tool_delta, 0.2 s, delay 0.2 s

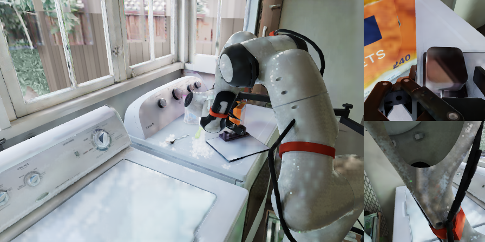R 278 568 1059, 74 59 33, 42 0 -91, 78. Camera 606, 0 44 90, 100 0 0

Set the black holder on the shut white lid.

R501501498500500500501
